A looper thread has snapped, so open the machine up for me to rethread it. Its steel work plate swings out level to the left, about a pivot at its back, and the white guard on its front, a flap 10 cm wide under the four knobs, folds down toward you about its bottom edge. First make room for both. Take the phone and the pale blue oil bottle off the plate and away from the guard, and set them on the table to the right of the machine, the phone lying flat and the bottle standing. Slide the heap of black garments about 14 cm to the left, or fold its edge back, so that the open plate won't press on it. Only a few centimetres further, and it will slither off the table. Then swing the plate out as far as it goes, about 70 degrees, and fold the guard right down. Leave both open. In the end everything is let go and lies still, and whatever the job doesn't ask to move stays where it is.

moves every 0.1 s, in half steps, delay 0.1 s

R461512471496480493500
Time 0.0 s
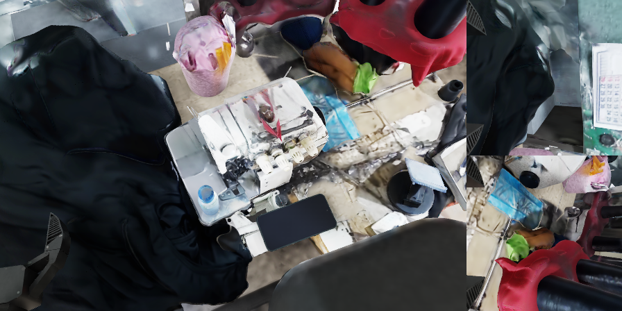C569 R604629327442558557569499572095e638633225 L416628278485526595599503514095e471652165

R421526445494458486500
R403534433493450483500
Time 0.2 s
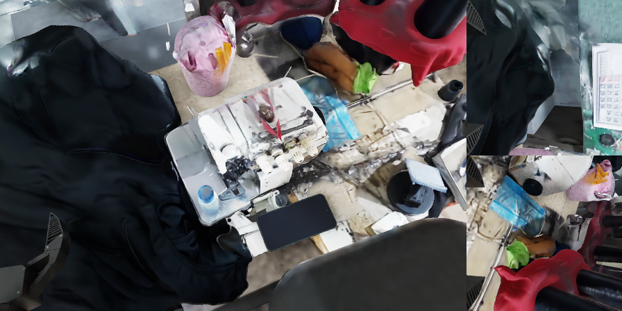C569 R596631322437562547558497582095e639630223 L416628278485526595599503514095e471652165

R404536431491450483500
R404534431491450481500
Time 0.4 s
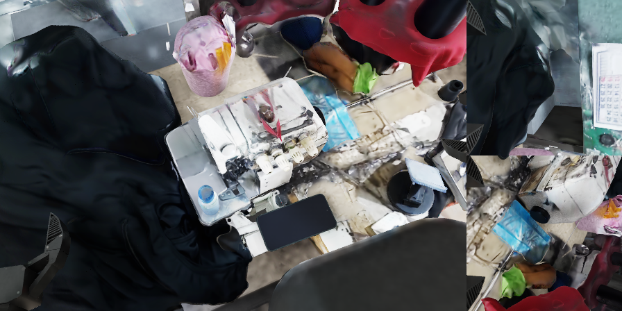C569 R586634315434567534542496591095e642626223 L416628278485526595599503514095e471652165

R404532429491450483500
R406536432493450483500
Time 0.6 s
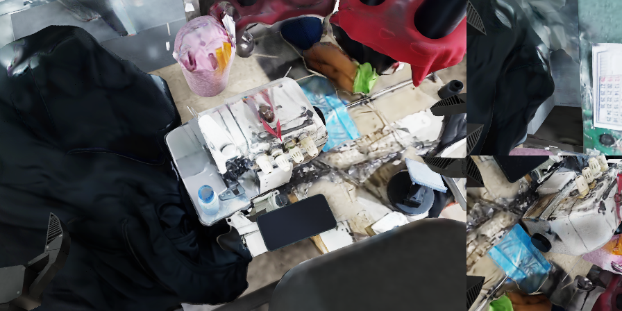C569 R577638308434573520526497597095e646622227 L416628278485526595599503514095e471652165

R409540435493452483500e544450574
R416546441495458484500e538448589
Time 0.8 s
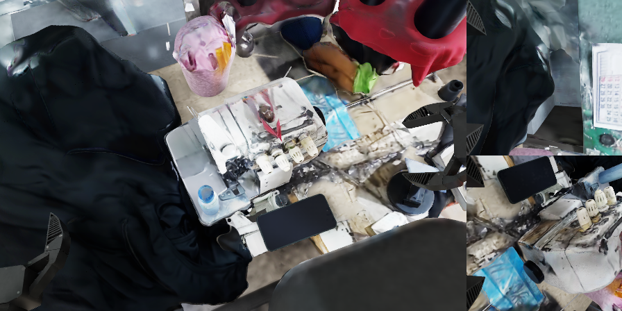C569 R567642302436577507508498600095e650617234 L416628278485526595599503514095e471652165

R425550446497462482500
R428556449499464483500
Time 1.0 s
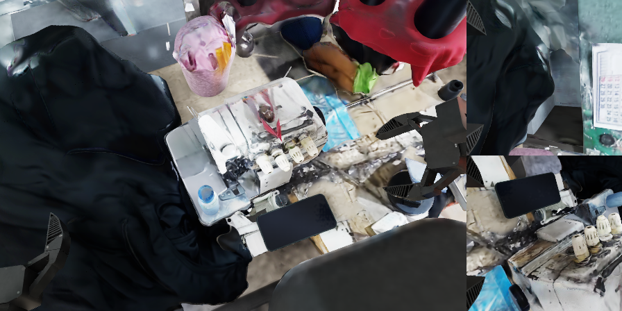C569 R561645299440580501498498600095e653613242 L416628278485526595599503514095e471652165

R457534468498478491500
R488512484497492497500
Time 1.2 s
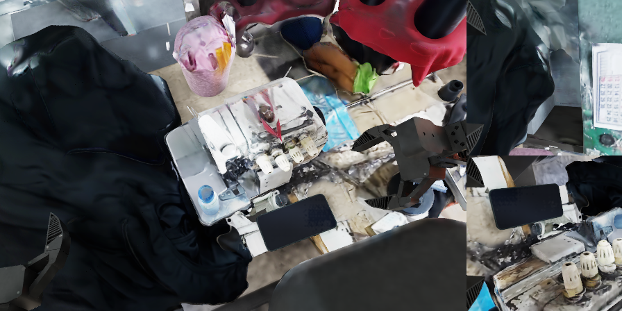C569 R555650294444583494487498599095e654610252 L416628278485526595599503514095e471652165

hold
hold
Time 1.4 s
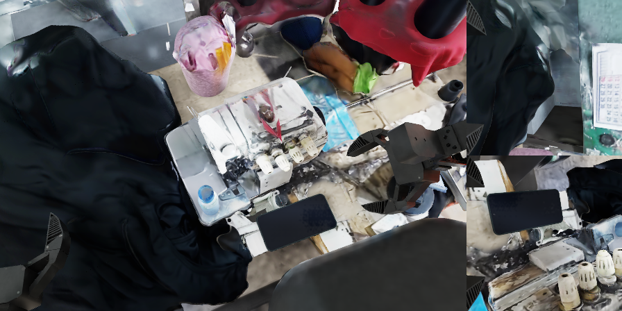C569 R554651293445583492485499599095e654609254 L416628278485526595599503514095e471652165

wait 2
R474524482498492506500
R449546462499484510500
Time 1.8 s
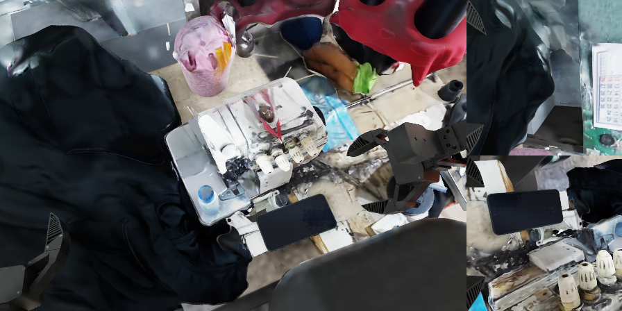C569 R552652293443582492484498599095e654609255 L416628278485526595599503514095e471652165

R443558445495480511500
R443558445493480510500
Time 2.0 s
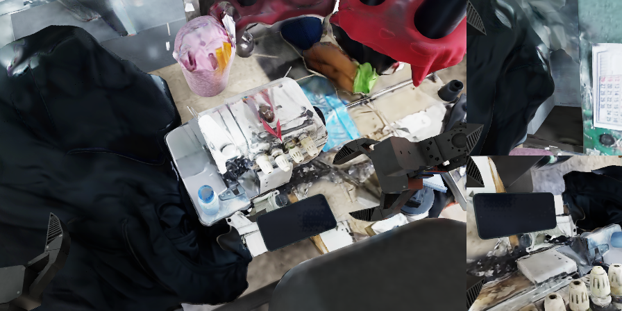C569 R545658288441579488476498597095e654608257 L416628278485526595599503514095e471652165

R449560455493484508500
R450560466494486505500
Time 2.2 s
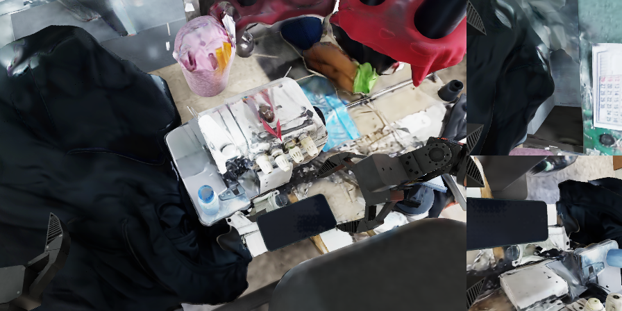C569 R539664283439577483471498596095e653606264 L416628278485526595599503514095e471652165

R473536479496492501500e488462574
R497512495e497474530
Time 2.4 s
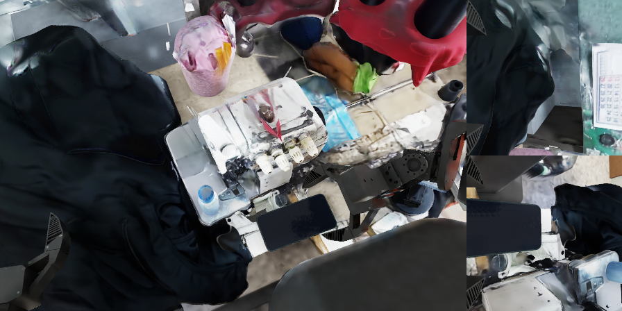C569 R536668281439576480468500595095e652604269 L416628278485526595599503514095e471652165

hold
hold
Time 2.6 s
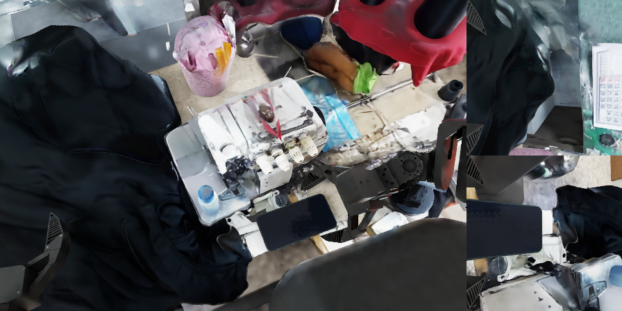C569 R536668281439577479468500595095e652602272 L416628278485526595599503514095e471652165

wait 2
R490516493
R481532488
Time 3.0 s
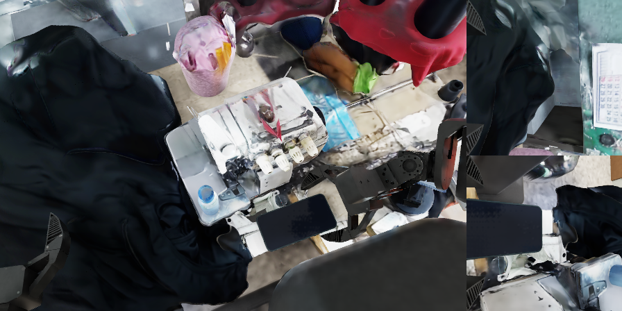C569 R535669281439576480468499595095e651602273 L416628278485526595599503514095e471652165

R487536488
R490530493
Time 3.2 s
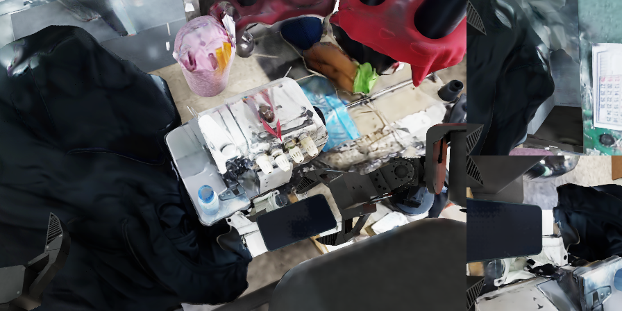C569 R534673280439577480468499595095e650604275 L416628278485526595599503514095e471652165

R495516494500500500460
R499506496500500500460
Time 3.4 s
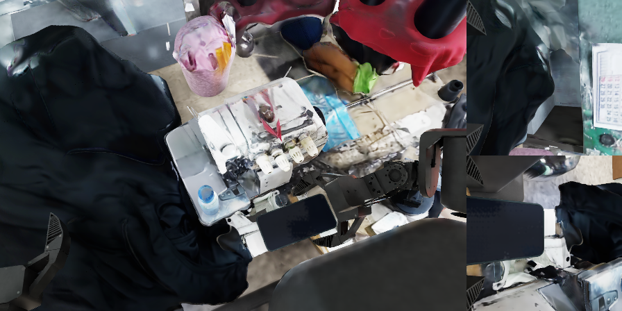C569 R533675279439576479468500595091e649606274 L416628278485526595599503514095e471652165

R500500500500500500460
R500500500500500500460
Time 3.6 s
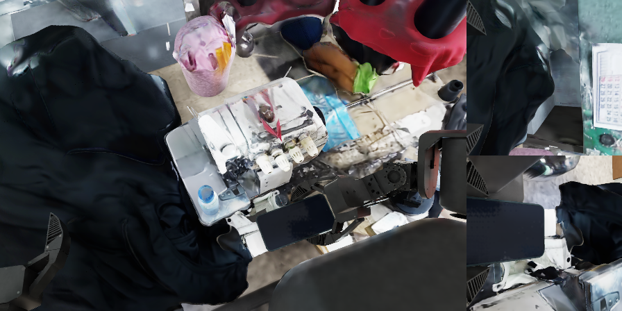C569 R533675279439577480468499595079e649607274 L416628278485526595599503514095e471652165

R500500500500500500460
R500500500500498500460
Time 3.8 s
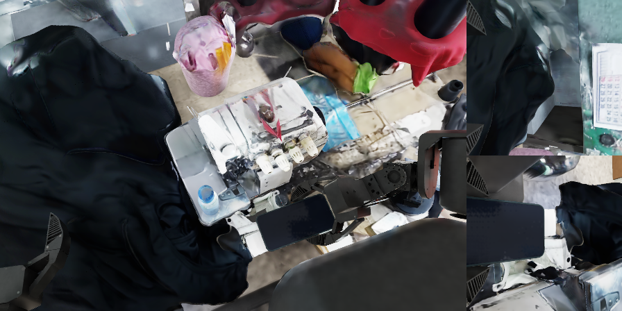C569 R533675279439577480468499595079e649607274 L416628278485526595599503514095e471652165

hold
hold
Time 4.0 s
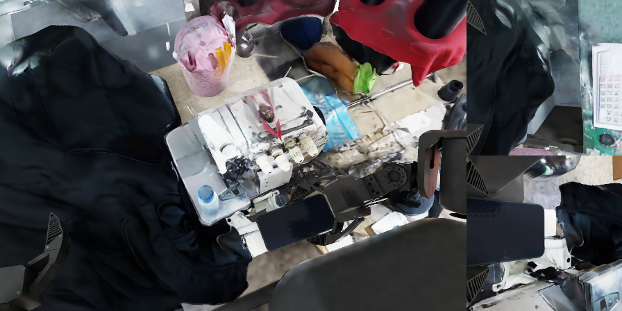C569 R533675279439577479467499594079e649607274 L416628278485526595599503514095e471652165

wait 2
R509478505
R518458510
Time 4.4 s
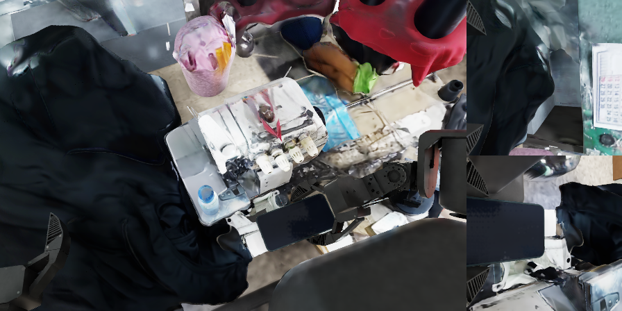C569 R534674279439576478467501595079e650602275 L416628278485526595599503514095e471652165

R537450530
R555452538
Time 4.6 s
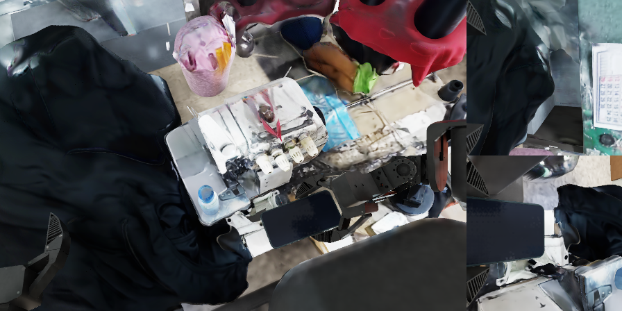C569 R536670281439576479467500594079e651599274 L416628278485526595599503514095e471652165

R576448552500506500490e530548361
R576448561502510501490
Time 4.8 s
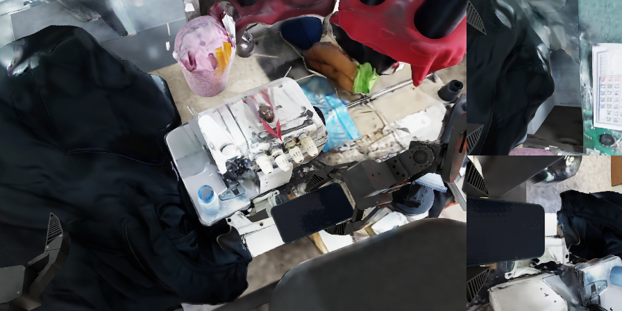C569 R542665284439576477465500594079e654602264 L416628278485526595599503514095e471652165

R575444563502508501490
R580442568502510499490
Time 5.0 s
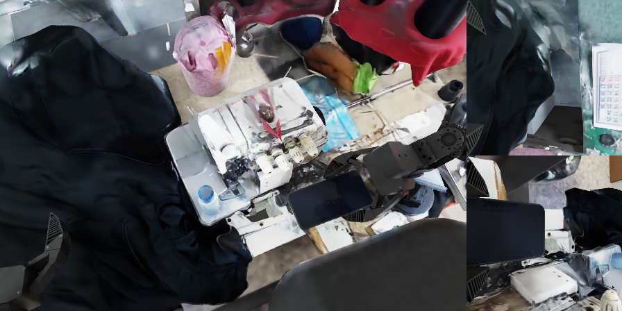C569 R552658291439576479468501595079e656605252 L416628278485526595599503514095e471652165

R581448571504514499490
R581454571504516501490
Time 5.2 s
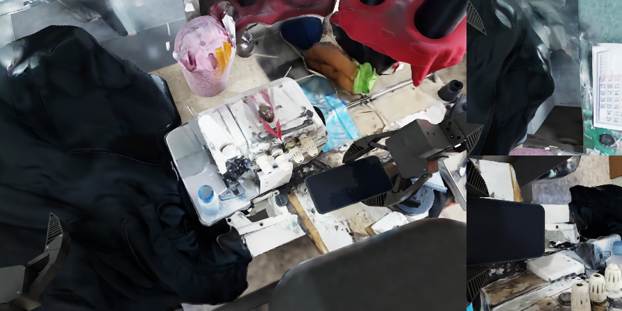C569 R558654296438576481471501596079e656605247 L416628278485526595599503514095e471652165

R582470573502522501490
R583482577502526501490
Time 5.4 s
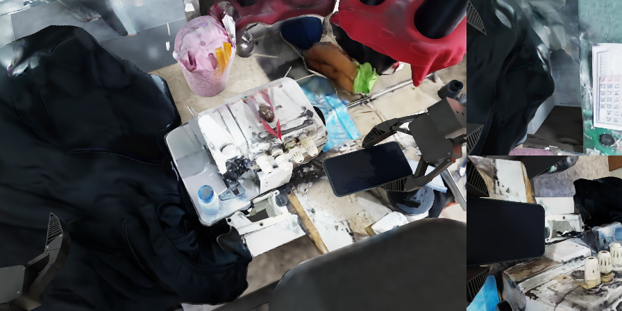C569 R568650305437576487479500598079e655607242 L416628278485526595599503514095e471652165

R584494576500528500490
R585502578500532500490
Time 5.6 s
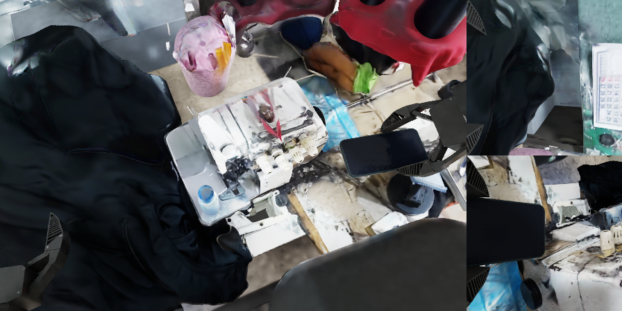C569 R575649310436576491486500599079e655607241 L416628278485526595599503514095e471652165

R584506576502532501490
R582508575502530501490
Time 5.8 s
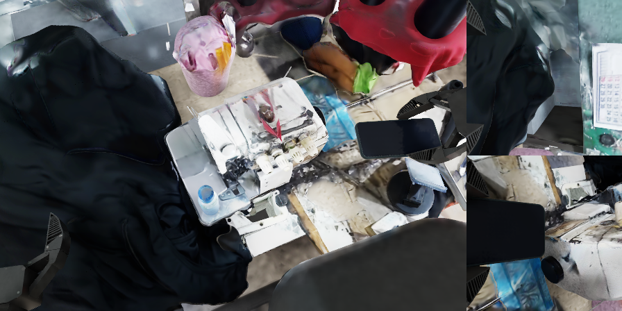C569 R586650320435576500500500600079e655608240 L416628278485526595599503514095e471652165

R564524565502524501490
R546538554502516499490
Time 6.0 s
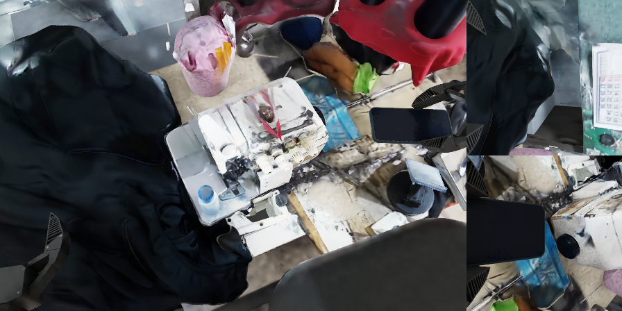C569 R591651325435576505508500600079e655609240 L416628278485526595599503514095e471652165

R524558537498508499490
R512568531
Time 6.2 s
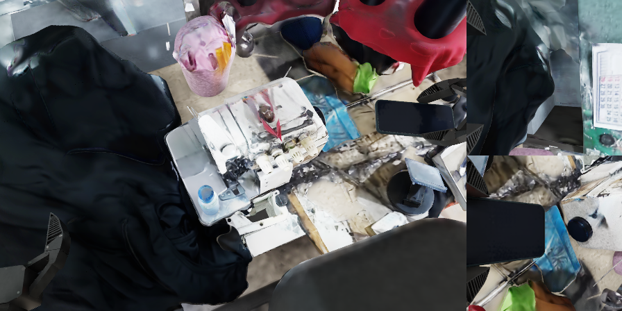C569 R595656330436576509512499599079e655609241 L416628278485526595599503514095e471652165

R506574527
R505574526
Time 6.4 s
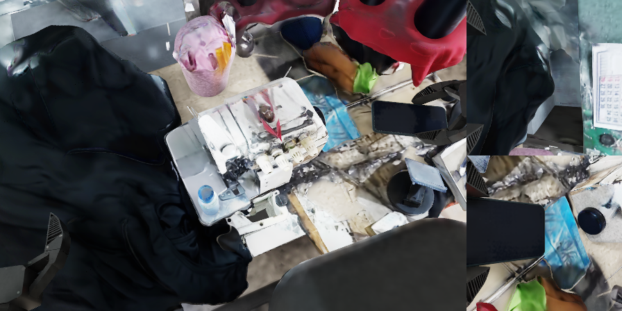C569 R596665334436576509513500599079e654610245 L416628278485526595599503514095e471652165

R504544516
R501514502
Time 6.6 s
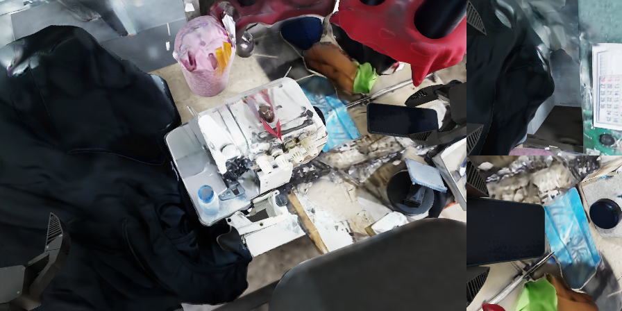C569 R597670335436576508513500599079e654610247 L416628278485526595599503514095e471652165

R499496504
R499496504
